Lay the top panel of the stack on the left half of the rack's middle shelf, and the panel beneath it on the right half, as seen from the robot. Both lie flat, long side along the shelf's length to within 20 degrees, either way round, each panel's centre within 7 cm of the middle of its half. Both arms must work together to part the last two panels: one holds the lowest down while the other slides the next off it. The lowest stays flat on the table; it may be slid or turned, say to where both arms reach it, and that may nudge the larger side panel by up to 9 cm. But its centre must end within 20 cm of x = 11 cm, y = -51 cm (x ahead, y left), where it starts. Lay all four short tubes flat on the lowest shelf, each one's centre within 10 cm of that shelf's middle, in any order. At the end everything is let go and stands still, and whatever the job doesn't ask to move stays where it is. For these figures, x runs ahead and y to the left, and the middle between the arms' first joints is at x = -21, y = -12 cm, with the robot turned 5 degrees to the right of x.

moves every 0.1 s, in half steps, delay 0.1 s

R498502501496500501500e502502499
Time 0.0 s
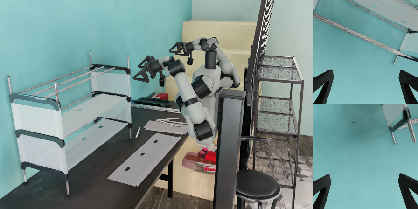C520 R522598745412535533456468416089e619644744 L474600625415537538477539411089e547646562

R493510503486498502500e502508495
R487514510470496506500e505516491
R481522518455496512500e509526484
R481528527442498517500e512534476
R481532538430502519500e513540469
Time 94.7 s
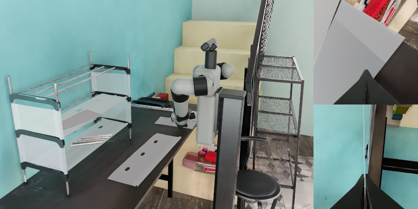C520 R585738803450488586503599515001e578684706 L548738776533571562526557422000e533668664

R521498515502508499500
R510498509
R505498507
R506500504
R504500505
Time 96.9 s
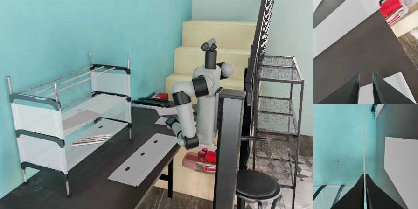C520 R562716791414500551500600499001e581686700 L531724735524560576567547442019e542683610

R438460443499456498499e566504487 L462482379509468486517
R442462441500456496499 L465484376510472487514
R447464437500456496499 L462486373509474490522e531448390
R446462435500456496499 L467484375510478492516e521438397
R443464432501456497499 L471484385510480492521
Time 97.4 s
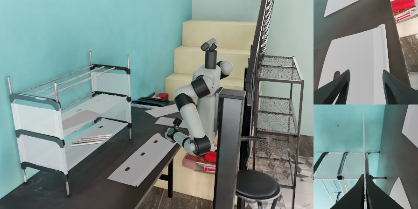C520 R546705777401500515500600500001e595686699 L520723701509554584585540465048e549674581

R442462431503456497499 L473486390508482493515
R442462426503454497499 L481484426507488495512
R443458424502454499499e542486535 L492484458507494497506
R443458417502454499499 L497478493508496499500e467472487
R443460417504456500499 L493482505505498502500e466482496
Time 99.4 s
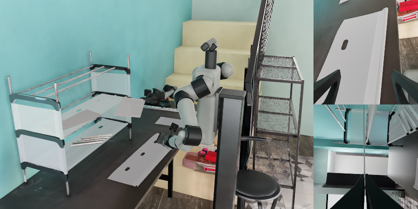C520 R477660696422498438495600503001e596669741 L514720681502549587590538477070e536654565

R444468488496540500499e465512488 L504500500e477488503
R451474500500540500499 Le475486503
R452482504497540497499 L492500497
R445482520496538500499e448496504 L496498500
R437486536498534501499e437480519 L505500502
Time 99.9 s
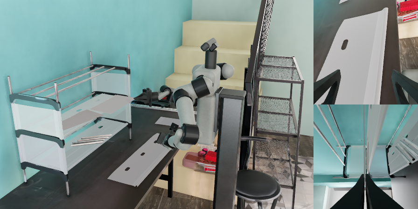C520 R463657695404501470501600500001e587674735 L514720681502549587590538477070e534653565

R435502554502524499499 L505500502
R442500554501512502499 Le478488504
R456504546501506504499 Le476486505
R468506528e477470529 L491498499
R480508510499500503499e482464535 L496498500
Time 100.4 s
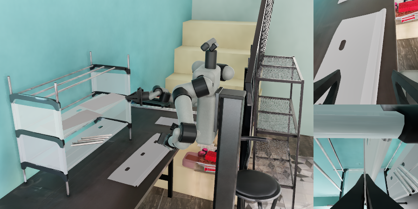C520 R449659708401502487502600501001e577670739 L515721681502549587590537477070e531651566

R488510507 L506500500
R496506500 L504500500
R499502496e496492506
R500496494e498492505
hold
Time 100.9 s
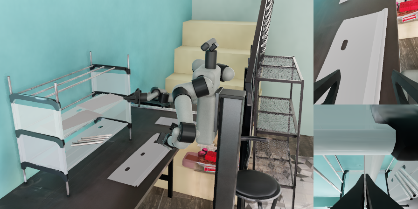C520 R447661709401501487501600501001e574666743 L514720681502549587590537477070e531651566

hold
hold
hold
R500498500502500499535
R500498500502500499535
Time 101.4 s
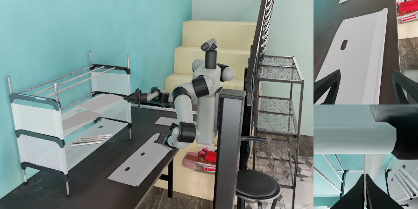C520 R447661708401501487501600501006e574666743 L515721681502549587590537477070e531651566

R500498500500500500525
R502500499500500500506
hold
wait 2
R509502496500498500506
R519500494500498500506
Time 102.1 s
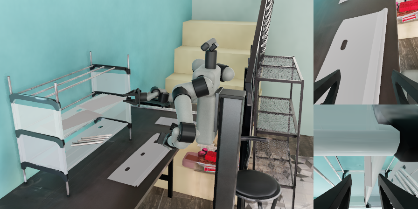C520 R447661709401501487501600501036e575665744 L515721681502549587590537477070e531651566

R541498490500498500516
R556498488500496500514e542464535
R562502488500496500519e544454540
R562502492502496499513
R545494493500498500512
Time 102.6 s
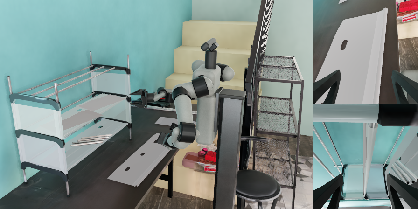C520 R459661706401501484501600502060e583660749 L515721681502549587590537477070e531651566

R532504494499498498507
R516502498e508476514
R506496500e501480513
R500496500
R498494501
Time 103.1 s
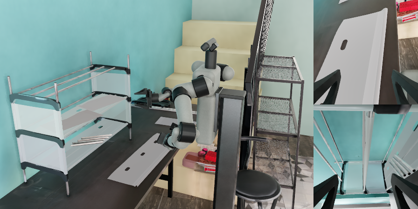C520 R464662705401502483502600501069e587655752 L515721681502549587590537477070e531651566

R498496501
R498494501
R498496501
hold
hold
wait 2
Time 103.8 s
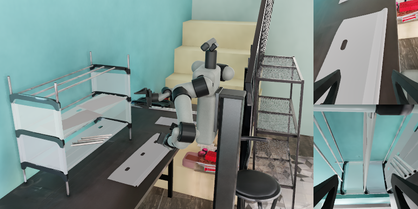C520 R464661705401502483502600501069e587655752 L515721681502549587590537477070e531651566

hold
hold
hold
hold
hold
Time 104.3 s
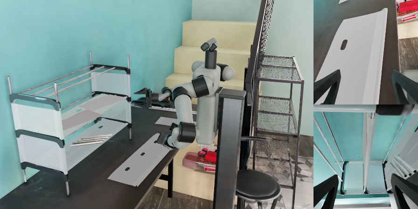C520 R464661706401502483502600501069e587655752 L515721681502549587590537477070e531651566

hold
hold
hold
hold
hold
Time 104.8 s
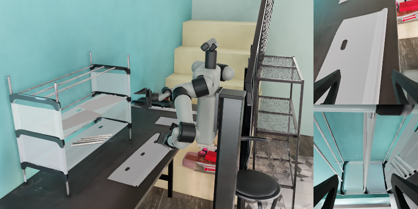C520 R464661706401502483502600501069e587655752 L515721681502549587590537477070e531651566

done
